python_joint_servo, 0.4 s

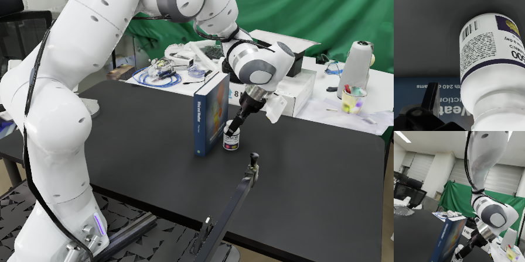R joints -24 43 2 -97 28 126 -133, 605 -162 73, -1 42 -91, -100 -1 0, 85. Camera -397 -517 717, 76 38 -52, 44 -90 0
arm.servo_j([-0.414, 0.758, 0.029, -1.686, 0.485, 2.192, -2.321])
arm.gripper.move(0.085)

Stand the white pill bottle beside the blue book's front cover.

arm.servo_j([-0.446, 0.665, -0.004, -1.632, 0.450, 2.033, -2.300])
